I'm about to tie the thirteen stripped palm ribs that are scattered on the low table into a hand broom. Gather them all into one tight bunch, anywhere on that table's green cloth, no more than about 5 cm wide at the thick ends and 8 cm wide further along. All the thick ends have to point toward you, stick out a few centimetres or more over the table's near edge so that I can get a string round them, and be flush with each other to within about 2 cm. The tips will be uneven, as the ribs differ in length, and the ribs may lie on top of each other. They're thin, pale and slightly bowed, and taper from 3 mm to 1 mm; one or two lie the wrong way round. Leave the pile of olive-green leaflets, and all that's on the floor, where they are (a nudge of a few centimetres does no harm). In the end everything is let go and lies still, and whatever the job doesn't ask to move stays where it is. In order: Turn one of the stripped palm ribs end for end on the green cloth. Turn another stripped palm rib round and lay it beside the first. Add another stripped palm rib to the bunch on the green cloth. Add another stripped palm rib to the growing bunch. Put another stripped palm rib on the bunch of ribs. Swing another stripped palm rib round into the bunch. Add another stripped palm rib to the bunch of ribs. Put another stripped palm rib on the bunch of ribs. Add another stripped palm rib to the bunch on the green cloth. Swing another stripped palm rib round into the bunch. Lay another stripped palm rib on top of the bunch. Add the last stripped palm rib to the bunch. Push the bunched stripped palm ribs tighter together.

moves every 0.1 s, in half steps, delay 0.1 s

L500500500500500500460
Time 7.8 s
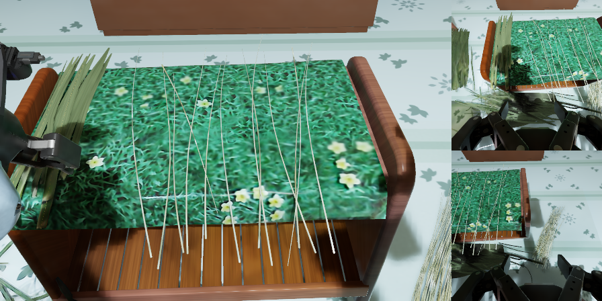C544 R580607344502588547600501495088 L432606352502587549600501495087

L500500500500500500460
L500500500500500500460
hold
L500500500500500500460
L500500500500500500460
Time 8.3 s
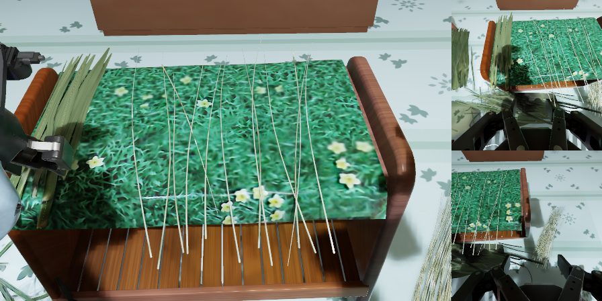C544 R580607344502588547600501495088 L432606352502587549600501495047

L500500500500500500466
L500500500500500500466
L500500500500500500478
L498498504500500500491
L495494516498498496500
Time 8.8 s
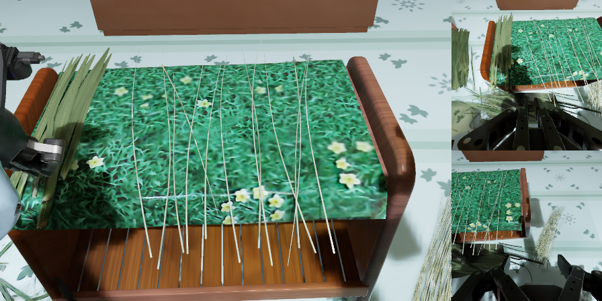C544 R580607344502588547600501495088 L432606352502587549600501495013

L490486535494496494500
L484480561489494491500
L478476590483490487500
L476480620479488485500
L476488652475486484500
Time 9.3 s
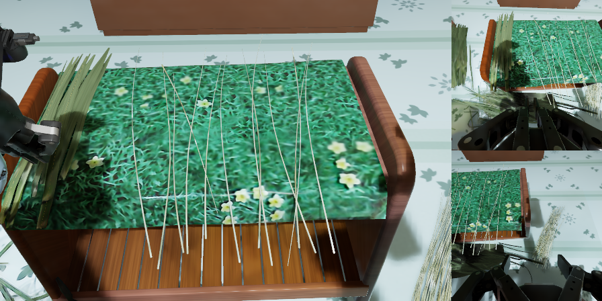C544 R580607344502588547600501495088 L429604362505590543600495499013

L482504686471484484500
L494526715467482484500
L512552740465480486500
L517550691471484492500
L533574702472484494500
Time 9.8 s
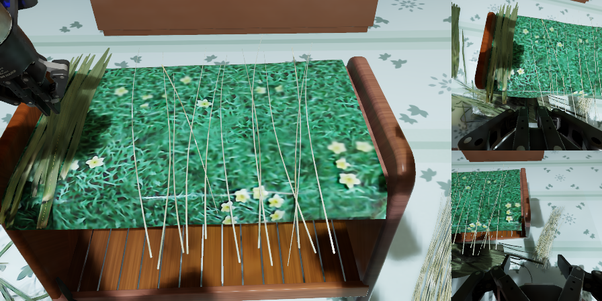C544 R580607344502588547600501495088 L428606390509595530599488508013

L554602713470482496500
L579632731468482498500
L570614686474484500500
L590636686474484504500
L608656679474484506500
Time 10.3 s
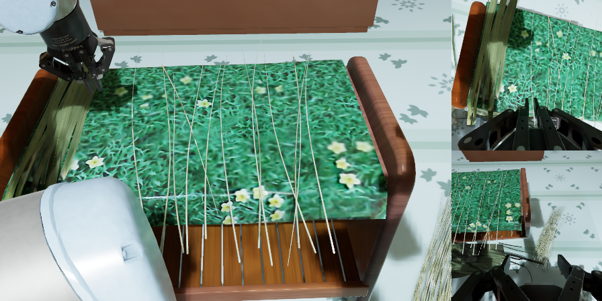C544 R580607344502588547600501495088 L436621420508598516598489518013

L591628638480488505500
L607646639480488507500
L617658629482488507500
L626668624483488509500
L626666610483488509500
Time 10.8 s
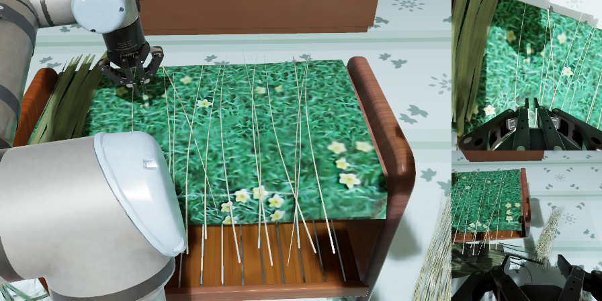C544 R580607344502588547600501495088 L452643442504600506596494526013

L612648589487490509500
L588614562488492507500
L559576538492496505500
L536546522
L519524511
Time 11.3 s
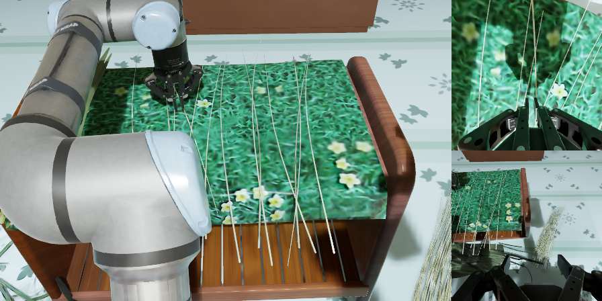C544 R580607344502588547600501495088 L465661452500600500595500530013

L508512505
L504506502
L502504500
hold
hold
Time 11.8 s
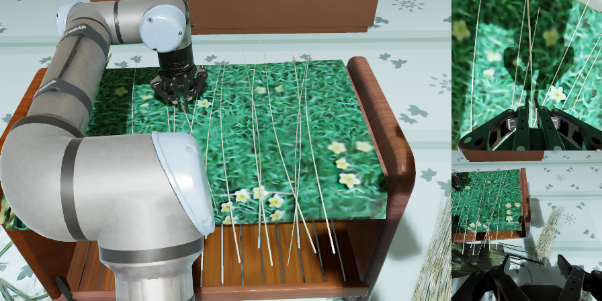C544 R580607344502588547600501495088 L467663453500600499595500530013

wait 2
L500502500
L502504500
L502506500
L504506500
L504506500
L504506500
L504506502
L502506502
